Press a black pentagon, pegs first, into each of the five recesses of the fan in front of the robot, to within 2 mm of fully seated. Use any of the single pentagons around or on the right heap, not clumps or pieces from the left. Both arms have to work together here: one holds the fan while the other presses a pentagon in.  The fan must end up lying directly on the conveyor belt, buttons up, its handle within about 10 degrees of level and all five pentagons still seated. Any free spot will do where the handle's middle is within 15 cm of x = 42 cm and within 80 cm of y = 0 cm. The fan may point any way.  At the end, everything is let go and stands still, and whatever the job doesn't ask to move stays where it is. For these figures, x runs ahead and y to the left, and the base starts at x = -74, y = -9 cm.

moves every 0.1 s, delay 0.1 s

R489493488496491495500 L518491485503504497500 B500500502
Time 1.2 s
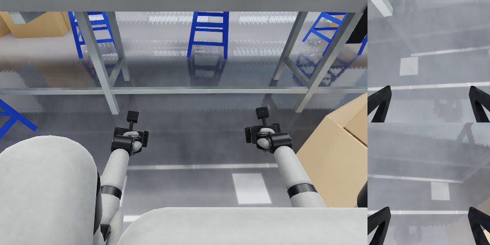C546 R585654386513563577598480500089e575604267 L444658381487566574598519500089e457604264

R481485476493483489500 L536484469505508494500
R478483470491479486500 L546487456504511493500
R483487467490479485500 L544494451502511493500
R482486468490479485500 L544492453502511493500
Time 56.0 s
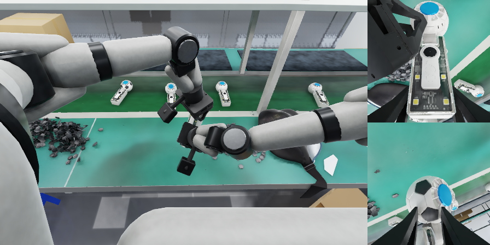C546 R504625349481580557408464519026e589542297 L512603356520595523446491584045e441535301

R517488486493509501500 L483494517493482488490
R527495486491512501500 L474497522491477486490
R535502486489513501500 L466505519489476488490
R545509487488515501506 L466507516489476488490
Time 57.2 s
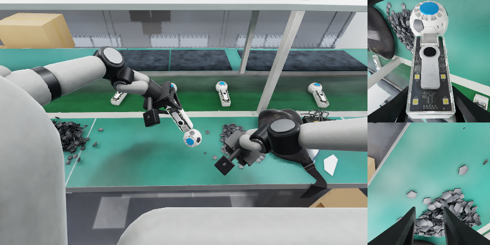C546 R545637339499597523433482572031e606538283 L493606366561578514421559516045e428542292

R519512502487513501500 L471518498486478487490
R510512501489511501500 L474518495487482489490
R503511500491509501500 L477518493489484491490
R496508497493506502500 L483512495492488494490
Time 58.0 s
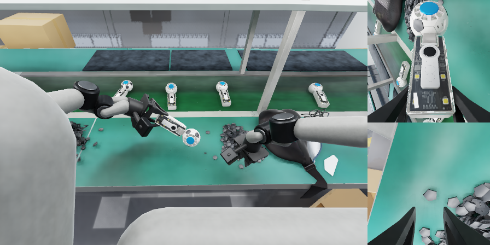C546 R555647340500600500455500589031e604545285 L483615364575562521444577471045e423547286

R497496499 L492502500
R498496499 L492502499
R498496499 L492502499
R498496499 L494501499
R498496499 L496500500
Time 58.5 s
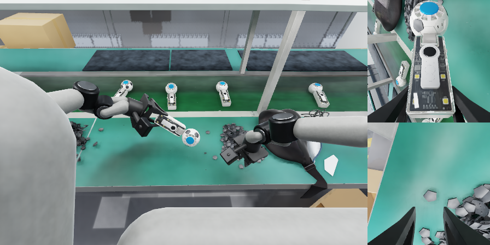C546 R555647340500600500454500589031e604545285 L482615364575563522444577470045e423547286

R499496500 L497498500
R500496500 L498498500
R499496500 L499497500
R500496500 L500497500
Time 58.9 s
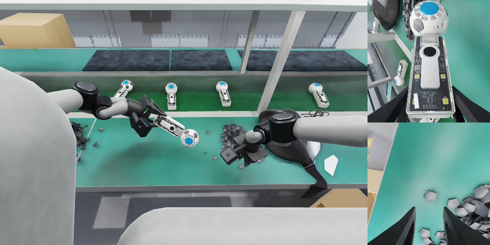C546 R555647340500600500455500589031e604546285 L481616364574563522444577470045e423547285

R499496500 L500497500
R499496500 L500497500
R500497500 L500497500
R499497500 L500497500
R500496500 L500497500
R500506500500501500500 L500497500
R501515501500502500500 L500496500
R502518500 L500496500
R502514501 L500496500
R501507504 L500497500
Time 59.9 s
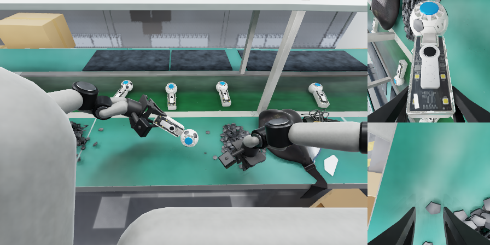C546 R554653339500600498456502590031e603549286 L481616364574563522443577470045e423547285

R501504504 L500496500
R501502503 L500497500
R501501502 L500496500
R501499503502500500492 L497501498497496496490
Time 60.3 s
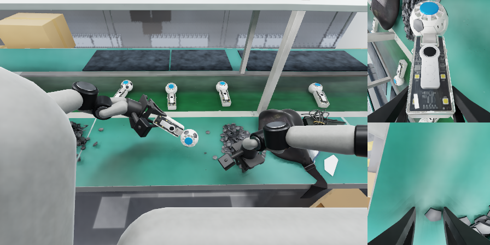C546 R554655339500600498457502590031e602551287 L481616364574563522443577470045e423547285

R501499503502500500492 L494505496494492492490
R501499502501499500486 L492509494491490490490
R502499502501499499491 L491509494491490490490
R502499501501500499489 L493506495492490490490
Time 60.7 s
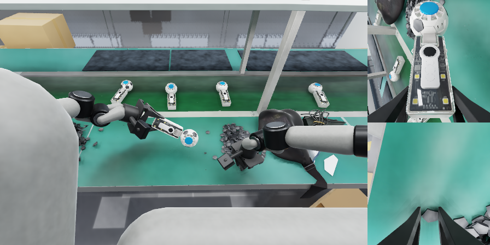C546 R554655340500600499457501590019e602551287 L479620363577559524454578457045e422549284

R502498501501500500491 L495505494492490490490
R499489502499500503492 L494506493491489489490
R496481503496501506492 L493508492491489488490
R490476506495501508490 L494508492491488488490
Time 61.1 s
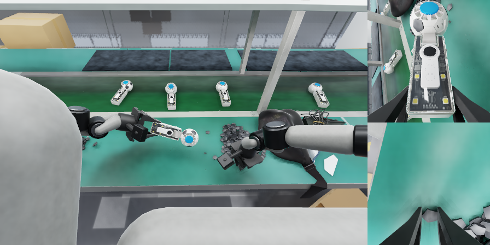C546 R553655340497600498456501590017e602551287 L477623360582551528472577443045e421553282

R489475508495501507490 L495508491491488488490
R482475509494501508490 L496507491491488489490
R478476510494500508490 L497506491491488489490
R474475512495500508490 L499505490491489488490
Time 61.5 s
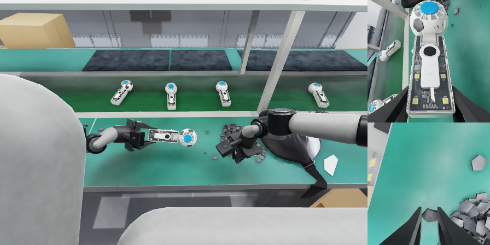C546 R548647343486599491458503591017e602550288 L474629356583543535494571429045e420556279

R469474512494500508490 L501504490491490488490
R481482508496500505490 L501501494494493492490
R481482509497500505490 L501500495495494493490
R477479509495500506490 L501500495493492490490
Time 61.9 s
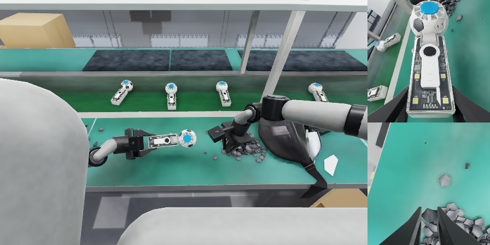C546 R539640348477596485459504591017e599551291 L474632353584536540511562422045e419559276

R479480509497499505490 L502500495494494492490
R476479509497499505490 L504503491494495492490
R475476510495500506490 L504501491493493490490
R479478510496500506490 L503500492494495491490
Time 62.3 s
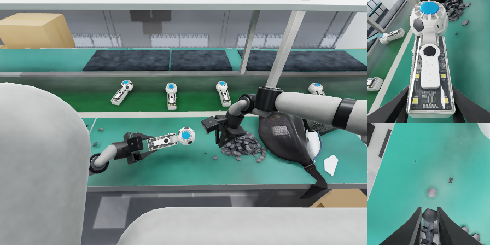C546 R531634352471594480459506591017e596552294 L474634351583531546526553419045e419561275

R478477509497499506490 L504501491493495491490
R476475510495500506490 L504501491492493490490
R479478508496500505490 L504499493494495493490
R478478507496499506490 L505501491493495492490
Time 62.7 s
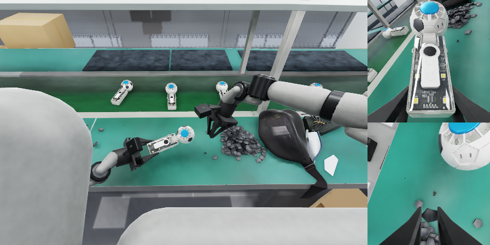C546 R524628356464590476460508591017e592553297 L475636349583525550538542417045e419563273

R479477508495500506490 L505499492492493490490
R483480507497500505490 L505498493494495492490
R484484503497499505490 L506500491494495493490
R486485503496500506490 L505498493493494492490
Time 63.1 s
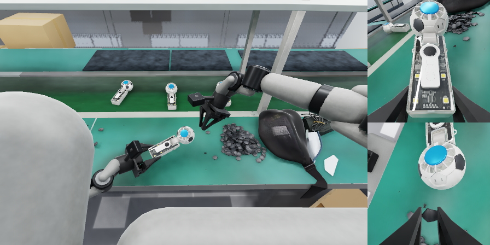C546 R515621360457586472459509591017e587554301 L477638345581522555549528417045e419564271

R486484504496500506490 L506497493494494492490
R491489500497499503490 L503498495497497495490
R491493498497499503490 L502497496496496495490
R490494498497499504490 L503496496495495494490
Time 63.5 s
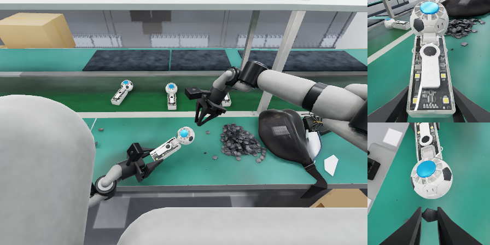C546 R511618361452582469459510591017e584555302 L478639343579519558556517419045e419565270

R490494498497500505490 L505496495495495494490
R491494497497499504490 L504497495496496495490
R494496498e496492503 L501496498498497497490
R494498497e497491502 L500495500
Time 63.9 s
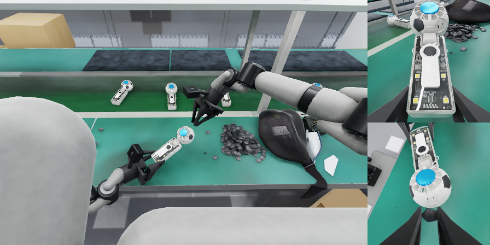C546 R509618361448579466459512590017e583556303 L480639341577518561560509421045e418566269

R494499497 L500495501
R495496500 L500494501
R497495500 L500495501
R499495500 L500495501
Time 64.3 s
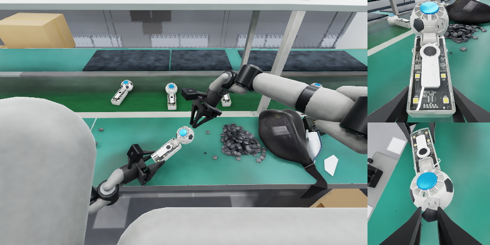C546 R507619360448578466459512590017e582556303 L480639341577517561561508421045e418566268

R499495500 L500495501
R499495500 L500495500
R499495500 L500496500
R499495500 L500497500
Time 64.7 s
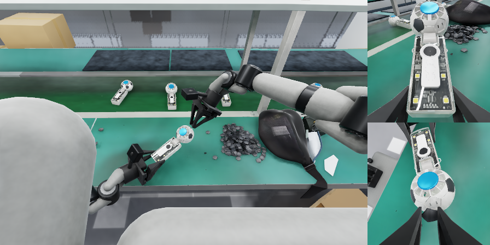C546 R507619360448578466458512590017e581556303 L480639341577517562562508422045e418566268

R499495500 L500496500
R499496500 L500496500
R500496500 L500496500
R500496500 L500496500
R500496500 L500496500
R500497500 L500496500
R500497500 L500497500
R500497500 L500497500
R500497500 L500497500
R500497500 L500497500
R500497500 L500497500
R500497500 L500497500
R497497500499501501490 L500497500
R493498501499501502490 L500497500
R492499500 L500497500
R494502498 L500497500
R497502498 L500497500
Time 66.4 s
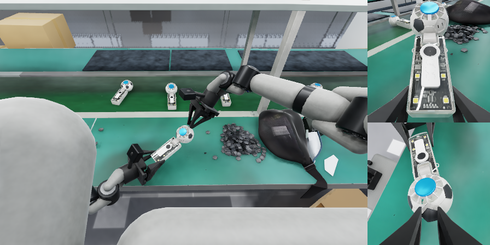C546 R505620360447577465458512590017e580556303 L480639341577517562562508422045e418566268

R497502499 L500496500
R496503498 L500496500
R496504497 L500496500
R498503497 L501496500
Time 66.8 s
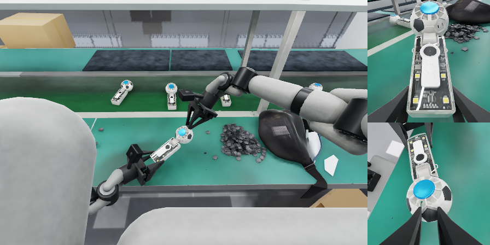C546 R503621360446577466459511590017e580557304 L479639341576518562562508422045e418566268

R499501497 L502495500
R499499498 L502495500
R499499498 L502495501
R499499498 L502495501
R499499498 L502495500
L501495501
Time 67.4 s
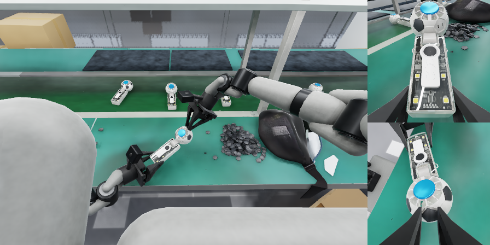C546 R503622359446577466459512590017e580557303 L479640341576518562562508422045e418566268

R500497500 L500496501
R500497501 L500496501
R500497500 L500496501
R500496500 L500496501
R500497500 L500496501
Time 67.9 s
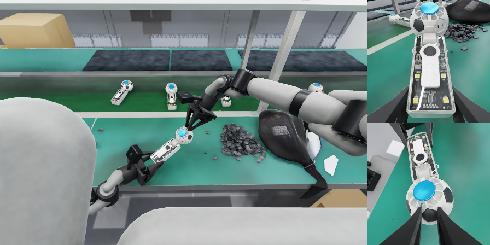C546 R503622359446577465459512590017e580558303 L479640341576518562562508422045e418566268

R500497500 L500496501
R500496500499500500514 L500496501
R501495501499500500511 L500496501
R501495500500500500508 L500496501
R501495500 L499496500
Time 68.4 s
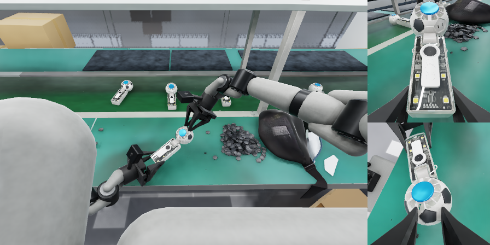C546 R503622359446577466459511591026e580558303 L479639341576518562562508422045e418566268

R506490502 L499496500
R509485504 L499497500
R514490503500508494500 L495497498500499498490
R521496503501516487500 L492500494499497497490
R527509499503519483500 L490503491498496497490
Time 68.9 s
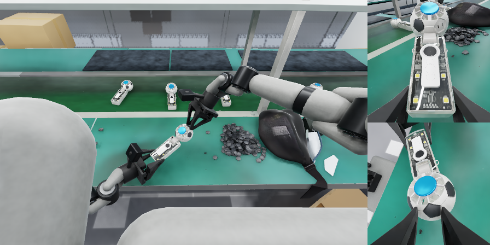C546 R504621360447578467463513592026e581556303 L479638342576515563562508422045e418566268

R529518495502520483500 L489505489497496497490
R531524491502520483506 L489505491497496497490
R531525489502520483506 L489505492497496498490
R528523489502520484500 L491504491497496497490
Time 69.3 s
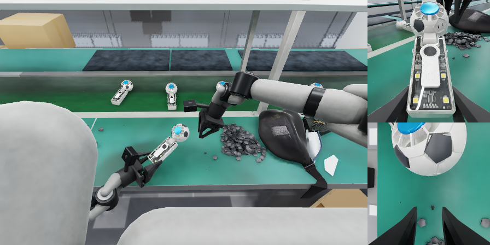C546 R516630357463592486498514599030e586553300 L477638340574511566567503425045e418567266

R527523488502520484500 L491504491497496497490
R523521488501520484500 L492504491497496497490
R519518488501519484500 L493504492497496497490
R509513492501516487500 L495503493497497499490
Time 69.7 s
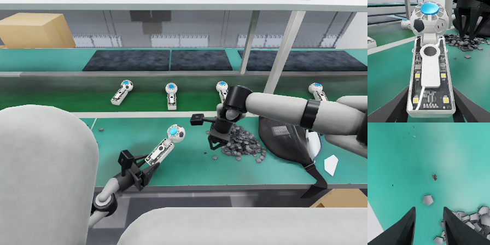C546 R529641353486599497531507595031e586558299 L475639338571508570570498429045e418568265

R501509495501514490500 L496503494
R500505498501510493500 L497502495
R501504498500507495500 L498502496
R502500500500504498500e495496503 L498502496
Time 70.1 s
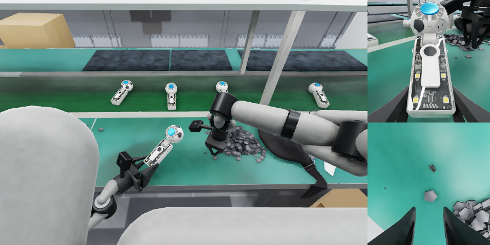C546 R530646351499600500547500588031e581566299 L474639337570509571571497430045e418569264

R501497502e498491503 L498502496
R502495503 L498501496
R503494505 L499499497
R502495504 L499498498
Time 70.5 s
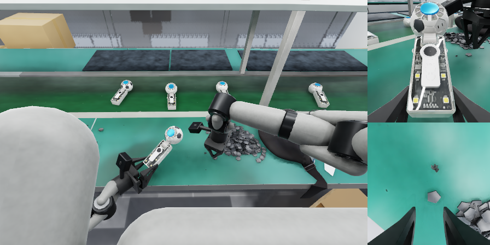C546 R530647350500600499549500587031e580566300 L473640337570510571572497430045e418569264

R502495504 L500497500
R502496502 L500497500
R501496501 L500497500
R500496500 L500497500
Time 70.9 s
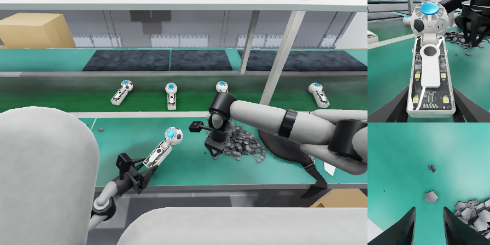C546 R530647351500600500549500587031e580566300 L473641336570510571572496430045e418569264

R500497500 L500497500
R500497500 L500497500
R500497500 L500497500
R500497500 L500497500
R500497500 L499497500
R500497499 L499497500
R500496500 L500497500
R500505501499499500500 L500496500
R501515502 L500497500
R501516500 L500496500
R497512497 L500496500
R497508497 L500497500
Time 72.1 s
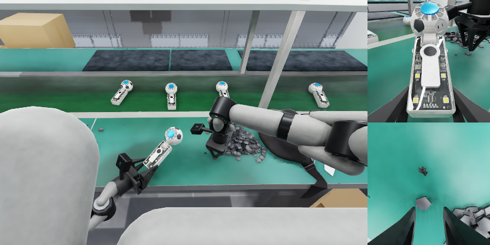C546 R532652352501600500549499587031e578566300 L473641336570510571572496430045e418569264

R498505498 L500496501
R499503499e497493502 L500496500
R498502498e497492503 L500497500
R499498499501499500492 L502495501500498497490
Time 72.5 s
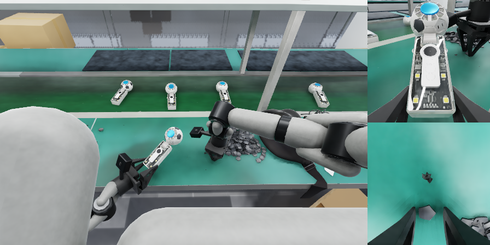C546 R531655352500600499549500587031e577567300 L473641336570510571572496430045e418569264

R499497500501499500492 L504494502499496495490
R500498500500499500486 L506493502499494494490
R500498500500500500491 L509491503499494493490
R500498499500500499489 L510491503499495493490
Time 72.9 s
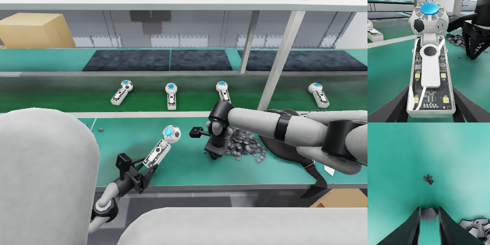C546 R531655352500600500548500588019e577566301 L473640337565508575576492435045e418570264

R500498499500500499491 L510492502498495494490
R499490500505504504492 L511491503498494493490
R499483501510507509492e527506484 L512492503498494493490
R501479501511509511490e532508479 L513493503499494493490
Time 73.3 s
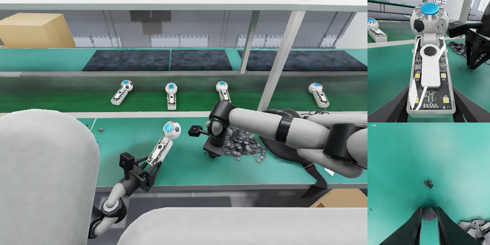C546 R528653352495600506550497586017e579568299 L476639339560505580580483442045e419571263

R505479505512510510490 L513493503499494493490
R499477504513509511490 L515491503498494493490
R496477501512508511490 L515490504498494493490
R496477501512509511490 L516491504499494493490
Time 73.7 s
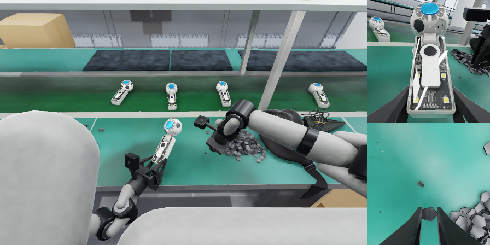C546 R528644354482595525562491578017e590574290 L481638340553502585583475450045e421575263

R495475503512509511490 L516492504499494493490
R492474501511508511490 L518492503498495493490
R492474502512509511490e500526472 L518490504499495493490e506511494
R491473502513509511490e495531469 L518491505499494493490e508513493
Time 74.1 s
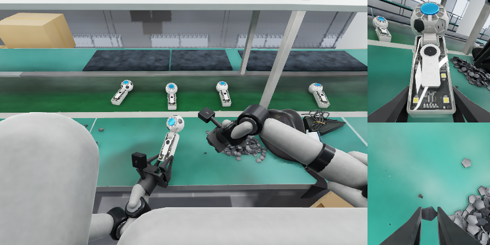C546 R525636356472587542571489569017e594581282 L485636341546501589584468456045e423578264

R490477499512509511490 L519493503498494493490
R485476497511508512490 L522492502498495493490
R488472503513509512490e484525472 L522489504499495494490
R488473504514509512490e478527470 L523489505500495494490
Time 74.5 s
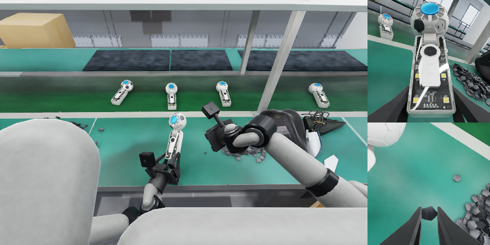C546 R522626357466571562582490556017e592593269 L492636343536500593585458467045e427585262

R485477499512508512490 L524489505500495493490e515521485
R485480499512508512490 L524490505499495493490e519529470
R487479503513508512490 L524492502498495493490
R488482504513509512490 L525495500498495493490
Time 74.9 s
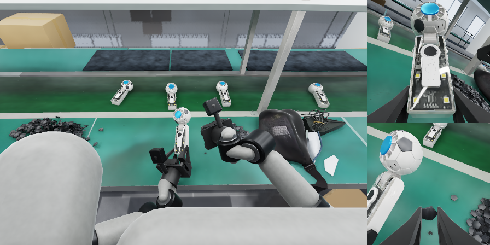C546 R517618358465552578590495544017e583603258 L500633347528499596583450475045e433594256

R490486504511508511490e471514475 L524493501499495494490
R493491502507505507490e474510480 L517491502500497495490
R493495504505503506490 L513491502500498496490
R495495508506504506490 L511491503500498497490e522510484
